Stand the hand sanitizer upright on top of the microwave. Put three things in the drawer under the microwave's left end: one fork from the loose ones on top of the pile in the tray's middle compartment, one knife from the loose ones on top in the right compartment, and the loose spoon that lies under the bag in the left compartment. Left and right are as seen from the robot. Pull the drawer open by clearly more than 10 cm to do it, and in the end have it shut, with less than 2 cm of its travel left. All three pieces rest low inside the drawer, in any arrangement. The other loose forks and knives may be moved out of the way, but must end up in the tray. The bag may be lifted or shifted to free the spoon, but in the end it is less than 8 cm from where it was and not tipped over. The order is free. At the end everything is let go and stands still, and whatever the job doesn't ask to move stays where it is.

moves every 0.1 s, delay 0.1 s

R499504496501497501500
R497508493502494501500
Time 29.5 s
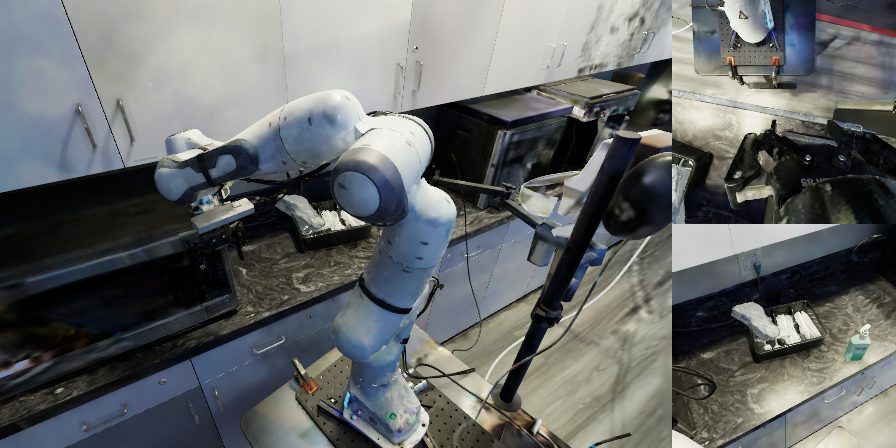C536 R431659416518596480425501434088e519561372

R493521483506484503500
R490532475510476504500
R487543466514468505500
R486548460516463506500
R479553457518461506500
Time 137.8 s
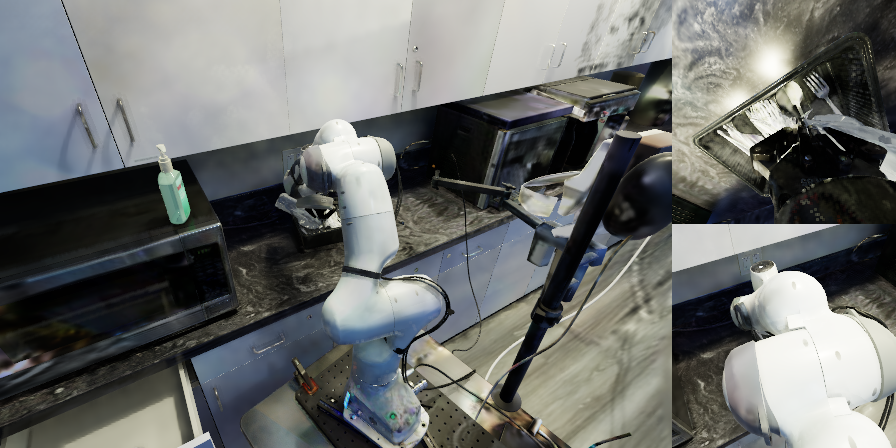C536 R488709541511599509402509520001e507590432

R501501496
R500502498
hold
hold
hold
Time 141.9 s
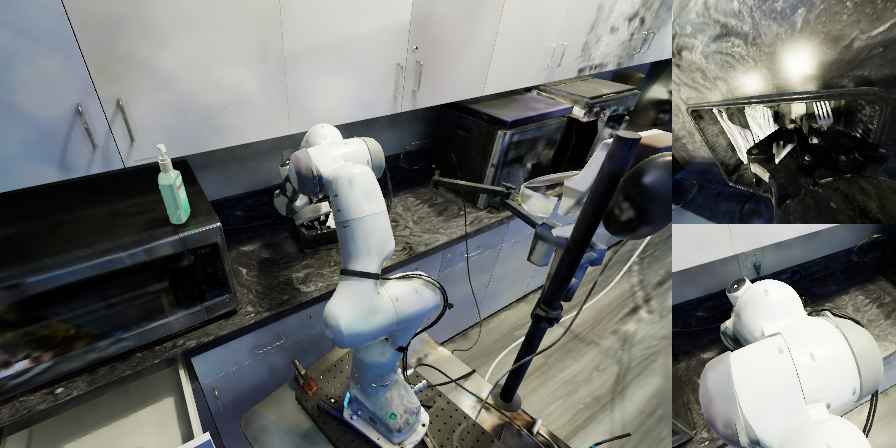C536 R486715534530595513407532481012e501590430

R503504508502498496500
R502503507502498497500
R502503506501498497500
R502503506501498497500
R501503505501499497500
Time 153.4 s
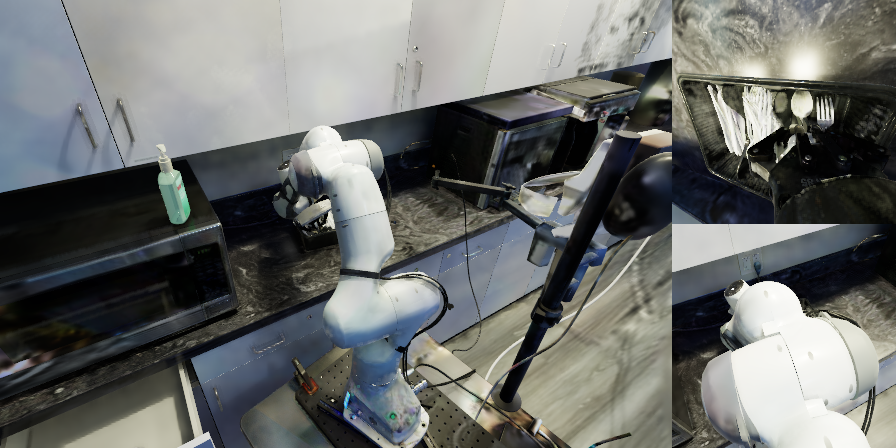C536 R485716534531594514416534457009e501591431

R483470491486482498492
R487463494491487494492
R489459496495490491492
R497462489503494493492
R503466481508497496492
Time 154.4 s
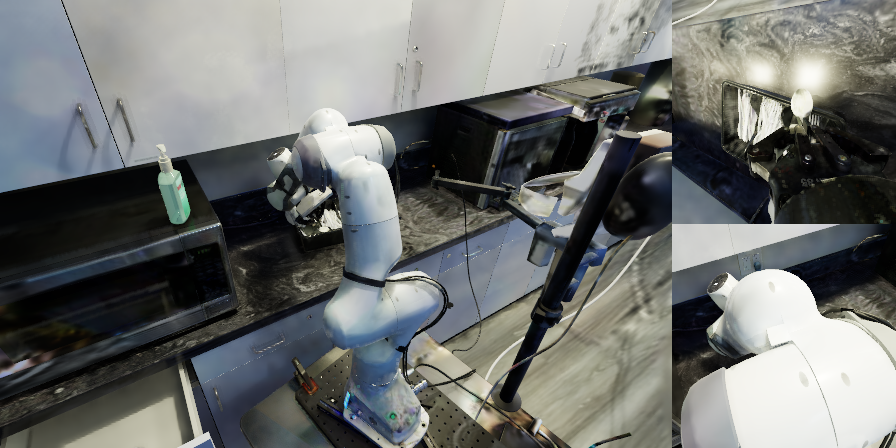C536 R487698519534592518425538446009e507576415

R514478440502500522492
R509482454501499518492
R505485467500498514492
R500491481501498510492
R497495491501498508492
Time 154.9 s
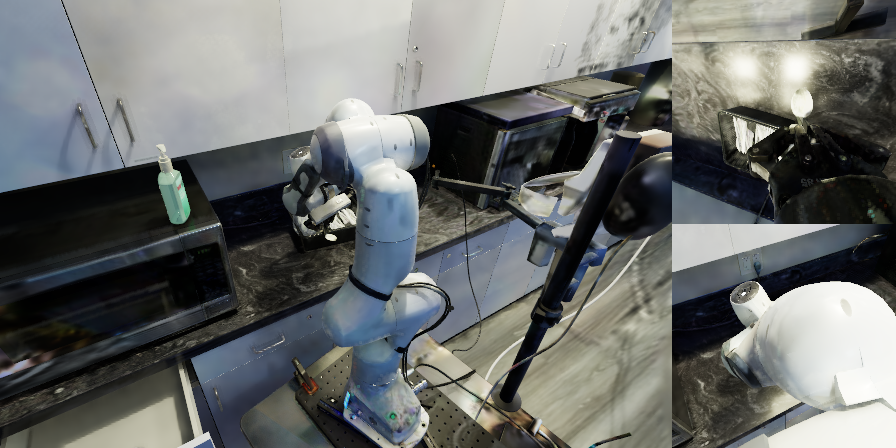C536 R492692503519597517419526448009e516566400

R496497498502498506492
R496498502502498506492
R496498504502498505492
R497497504502498505492
R498497503501498504492
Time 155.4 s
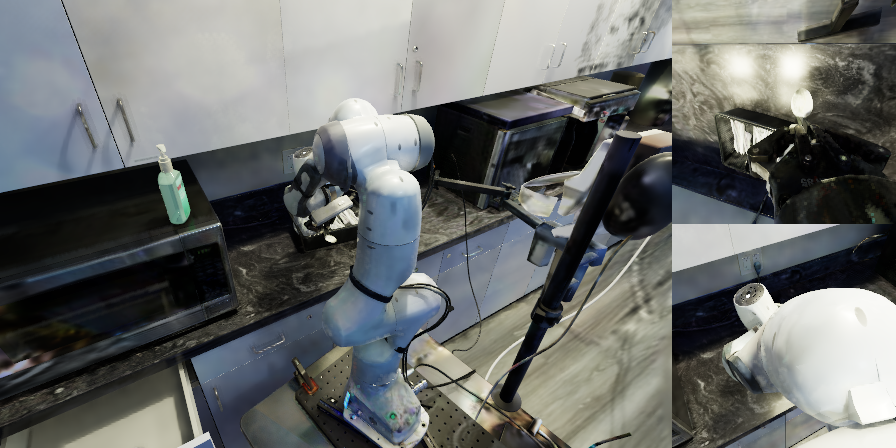C536 R492692501516597518418523447009e517565397

R499497501
R499498500
hold
hold
hold
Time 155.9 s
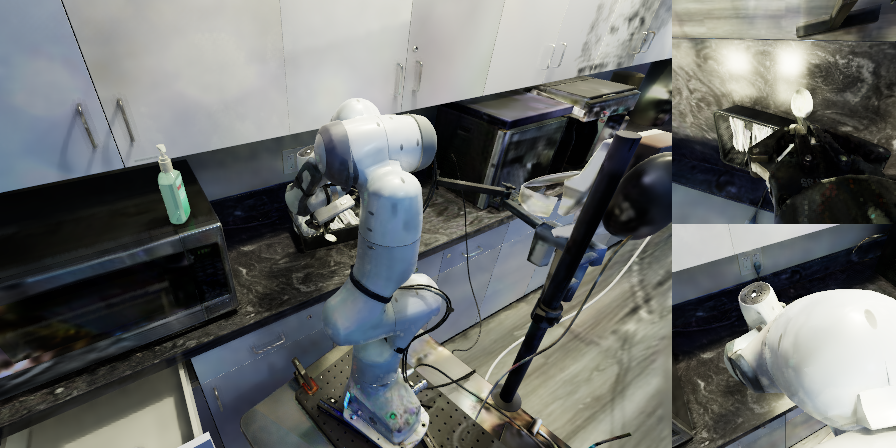C536 R491691502512597519418521446009e518564396

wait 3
R498500495499499500492
R496499489499497500492
R492495471497492500492
R488491456495488500492
R482486434492483500492
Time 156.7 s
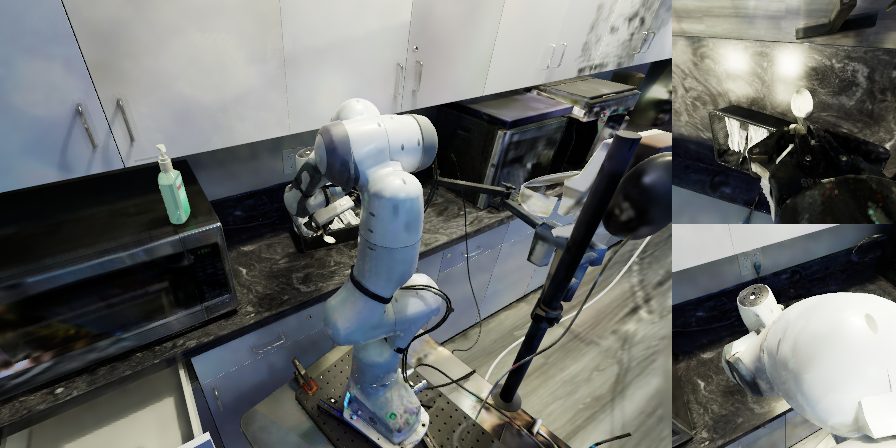C536 R489692497511598517422519441009e519563392

R479482418490480500492
R476479406490476499492
R475477400490474499492
R473478399491472498492
R472479400492471498492
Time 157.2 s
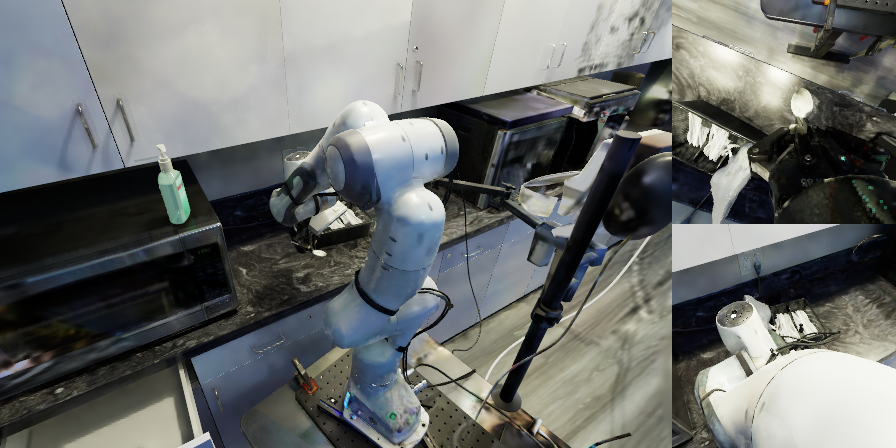C536 R480687470507599509440511421009e524561376

R470482403494469497492
R468484405496468496492
R463488408498468495492
R459492411499468495492
R453501417499472497492
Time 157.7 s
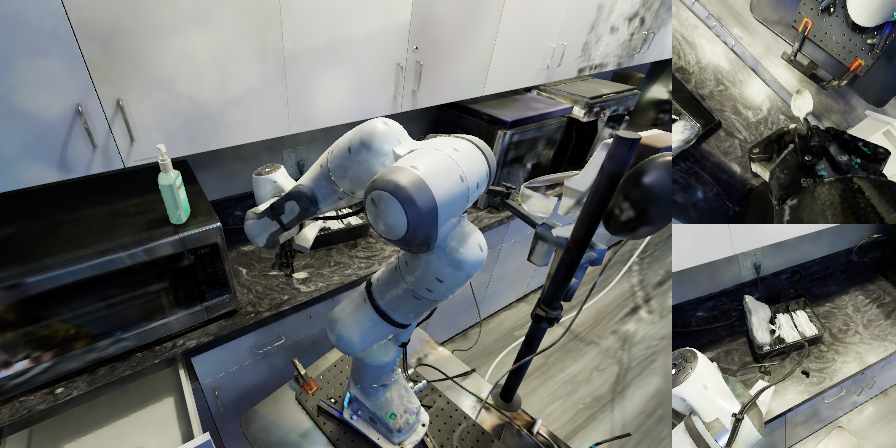C536 R466683436508599506477508403009e534562357

R449508423499476498492
R444518430498481499492
R438526436498485501492
R431535441498490502492
R425542443497494503492
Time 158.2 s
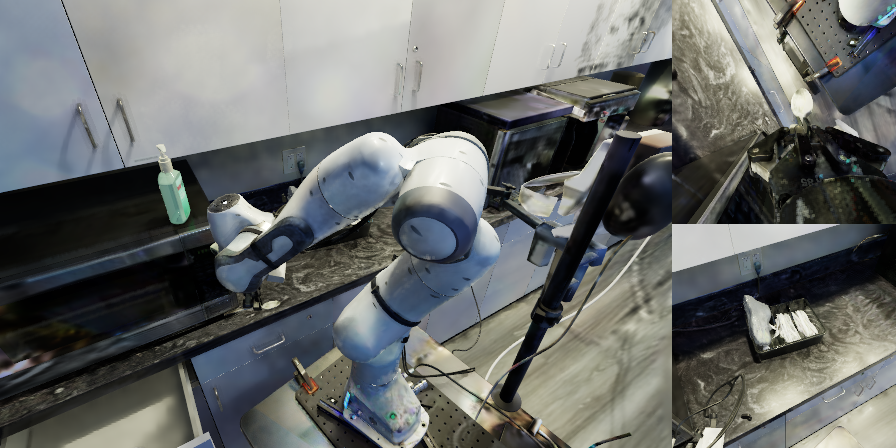C536 R447687408506599510507509401009e535563357

R420546445496497503492
R417549445495498503492
R415552447495499503492
R414553447496499503492
R414555446495500504492
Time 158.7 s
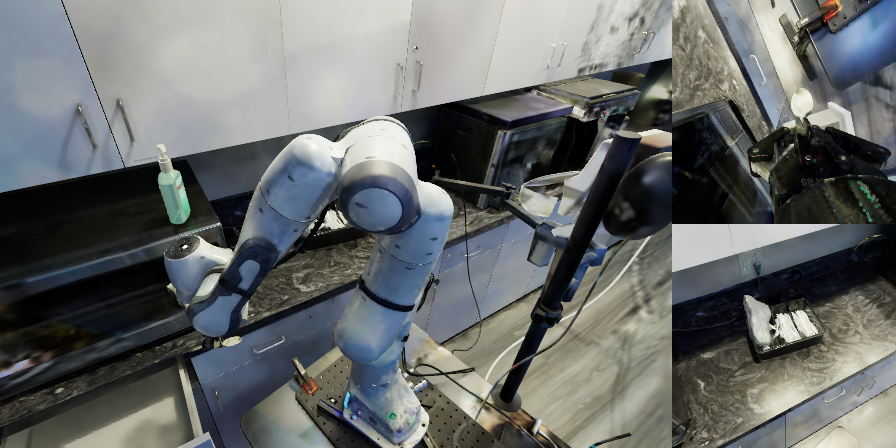C536 R423701389499600509514509401009e513562369

R414557446495500504492
R417561447496500504492
R419566450497500503492
R428577458498500502492
R436587465499501502492
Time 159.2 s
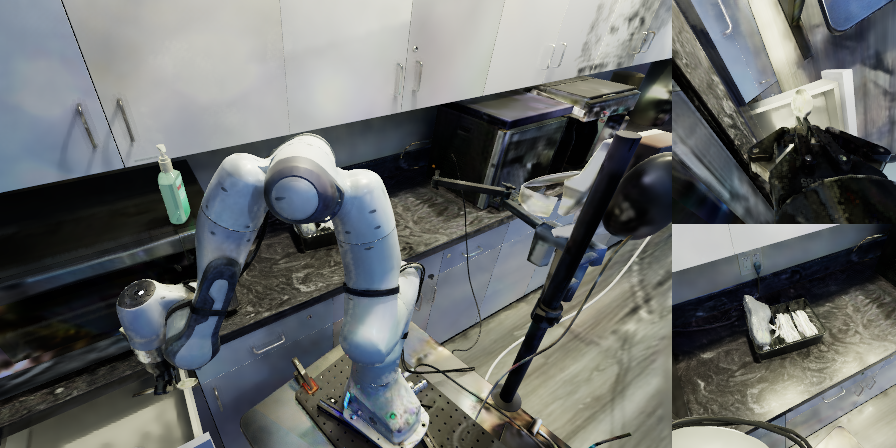C536 R396717369492600504518506402009e484573382

R452592477
R465593486
R476582493
R481569497
R484554500503501501492
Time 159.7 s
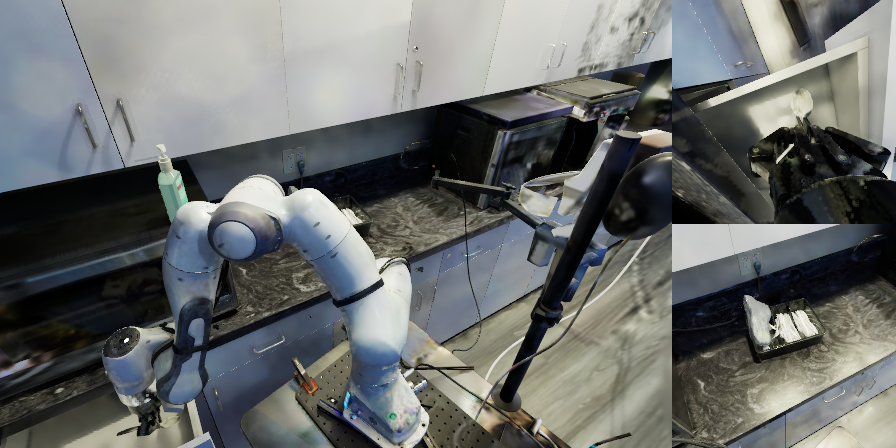C536 R385745360491600501517503402009e461593383

R487543501503500501492
R489534502504500501492
R491530503504500501492
R493523503504501501492
R494517503504501501492
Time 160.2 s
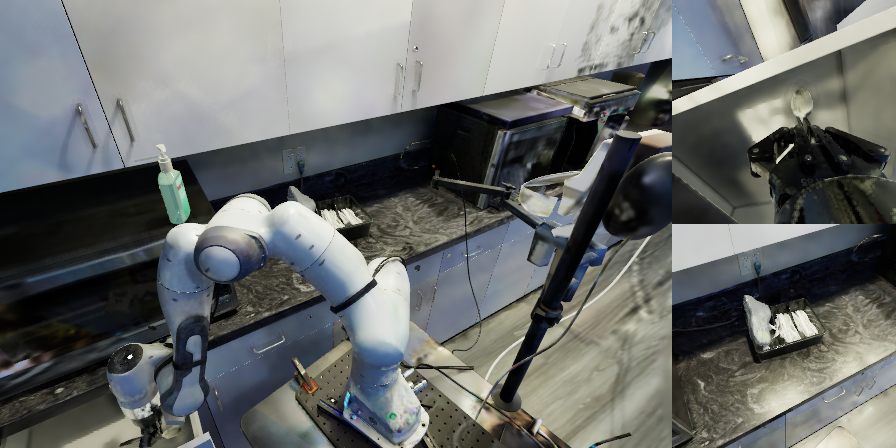C536 R382756359491600501517502402009e454602381

R495513503504501500492
R495511503504500500492
R496511503503500500492
R497511503503500500492
R498511503503501500492
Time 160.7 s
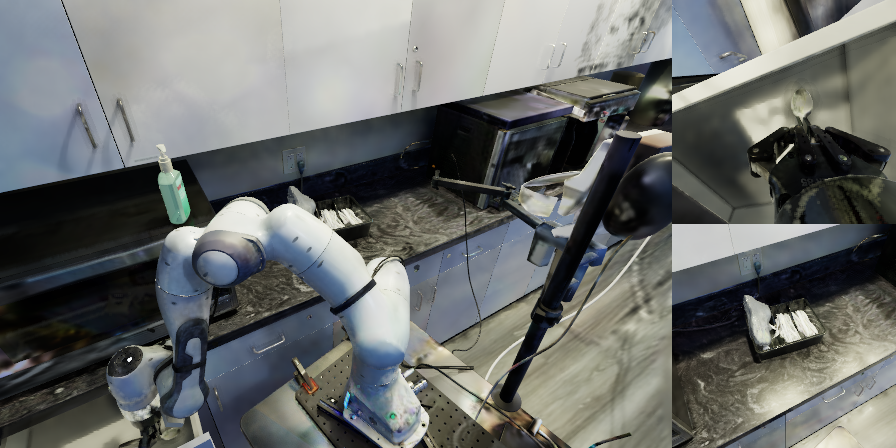C536 R381758359490600501517503402009e453604381

R499508502
R499504501
hold
R500498501
R501498502
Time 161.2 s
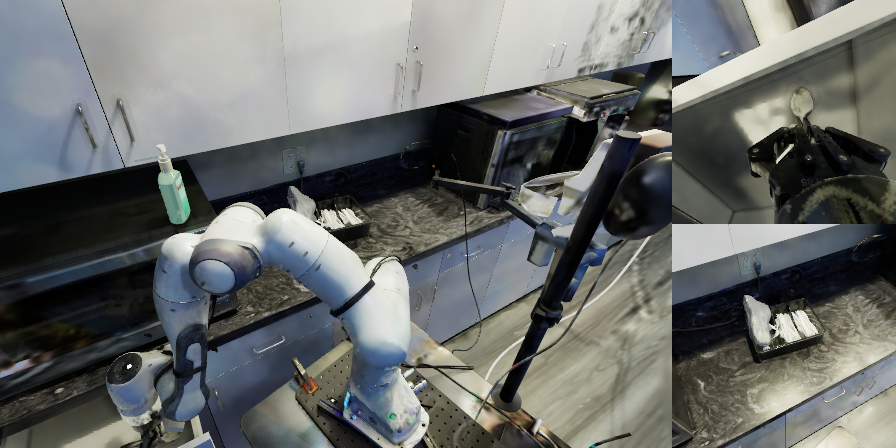C536 R381761360490599504516505401009e452606379

R502498502
R502498501
R502498501
R502498500
R502498500
R502498500
R502498500
R502498500500500499520
R502498500500500499520
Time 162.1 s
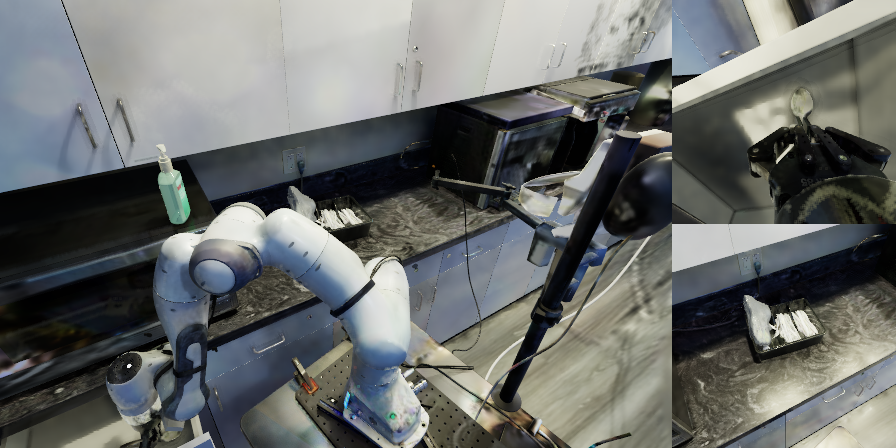C536 R381761360490599504516505401009e452606379

R502498500500500499519
R501498500500500500517
R501498500500500500508
R501498500
R502499500
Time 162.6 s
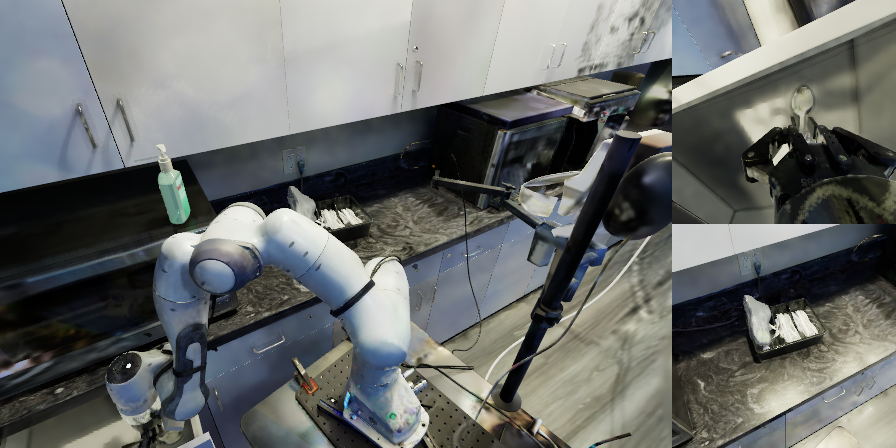C536 R381761360490599504516506401028e452606379

R502499499
R502500499
hold
hold
hold
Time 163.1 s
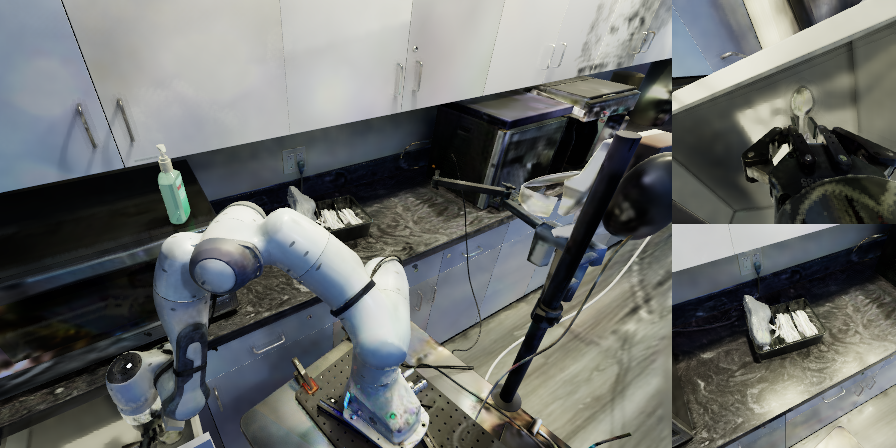C536 R381760360491599504516506402028e453604379

R500493499501499500500
R500486499501498500500
R501467499504495500500
R502451499506493499500
R504429497510490499500
R506413496512487499500
R513416484515486501500
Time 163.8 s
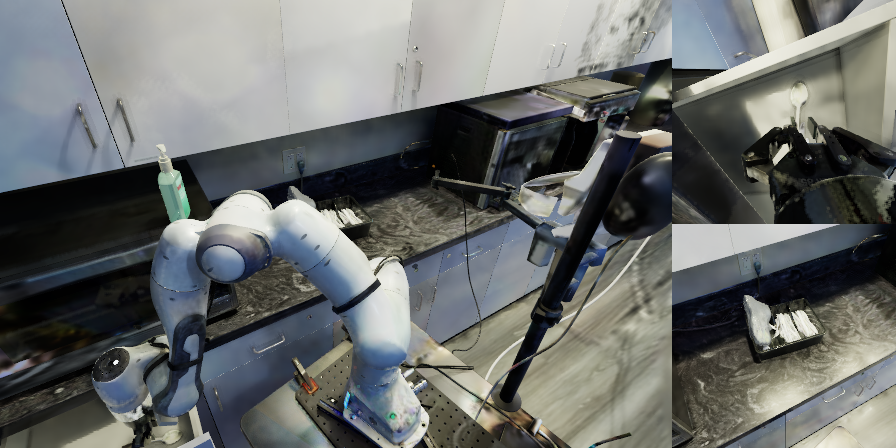C536 R380747359491599510522511403028e458597377

R520425472518486502500
R531452450521487504491
R537474432523489506491
R539490421524490508487
R537498418524491509494
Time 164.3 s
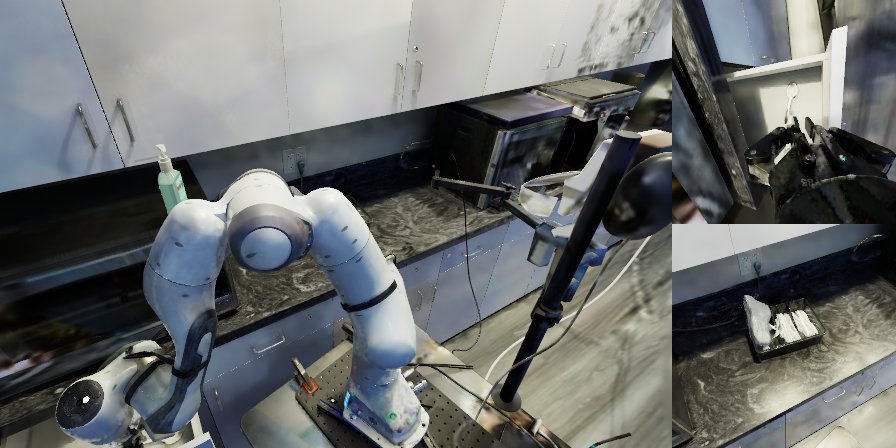C536 R391724340482592535537539416017e472581362

R528510427524492510490
R519519437523493511495
R503544458521495511491
R492568475520497511500
R483578491517499509494
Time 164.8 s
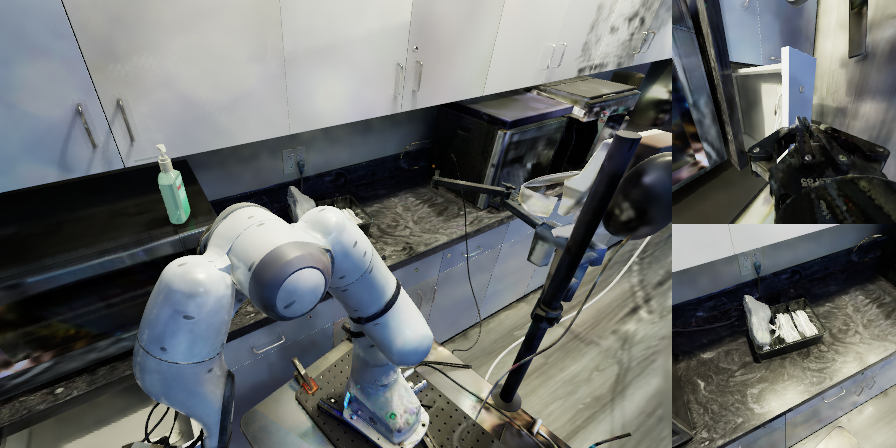C536 R403725319468576556538565434005e475585343

R479581500515500508500
R477567505511501506500
R476551506508500505500
R476535509505500503500
R477523511503500503500
